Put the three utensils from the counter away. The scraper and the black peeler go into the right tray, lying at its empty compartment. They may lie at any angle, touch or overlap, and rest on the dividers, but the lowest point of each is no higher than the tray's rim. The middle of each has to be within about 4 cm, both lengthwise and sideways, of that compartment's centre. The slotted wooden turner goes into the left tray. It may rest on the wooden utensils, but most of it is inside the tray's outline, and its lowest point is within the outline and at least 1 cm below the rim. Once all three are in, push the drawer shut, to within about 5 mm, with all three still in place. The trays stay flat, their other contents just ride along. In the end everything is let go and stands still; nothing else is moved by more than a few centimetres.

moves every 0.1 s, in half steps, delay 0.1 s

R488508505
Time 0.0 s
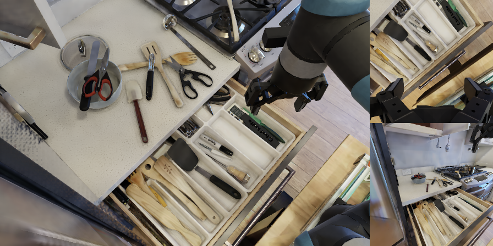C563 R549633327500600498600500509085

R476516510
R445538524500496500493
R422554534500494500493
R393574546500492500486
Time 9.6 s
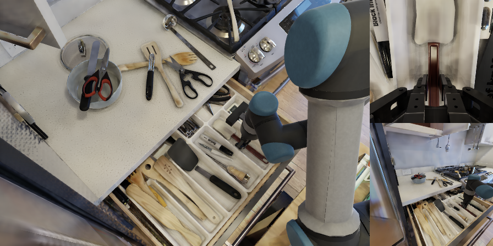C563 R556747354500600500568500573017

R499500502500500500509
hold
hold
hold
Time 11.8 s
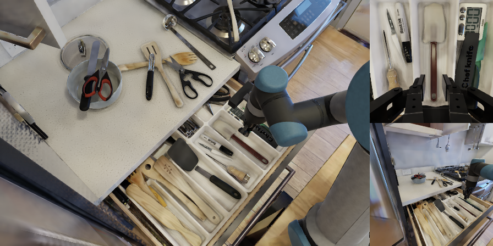C563 R554716355500600500568500573025

R417382543502506501500
R389416553500528500507
R376438556500548500507
R364474561500556500511
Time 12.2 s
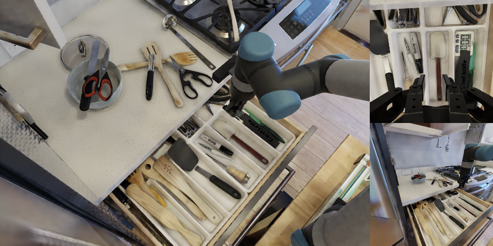C563 R538696363500600500575500566029

R362492560500550500500
R361508562500544500507
R361508562500542500500
R361512562500540500507
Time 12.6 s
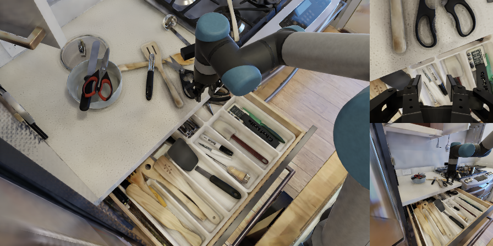C563 R514694375500600500592500540038

R360512562498540499500
R362512560498542499507
R364512561498540499500
R383512552500534500506
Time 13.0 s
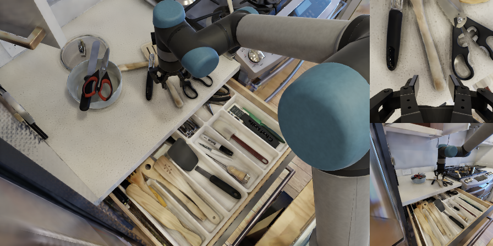C563 R489695386500600500599500516045

R400512544500528500500
R434510527500520500500
R455508518498514499500
R483506508498506499500
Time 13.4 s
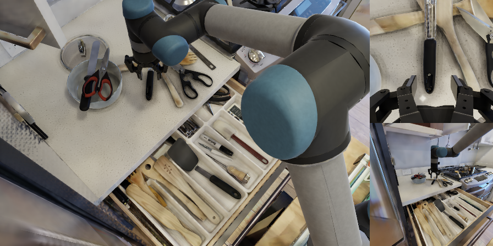C563 R472696394500600500600500498049

R491506504
R500506500
R500506500
R500504500
R500504500
hold
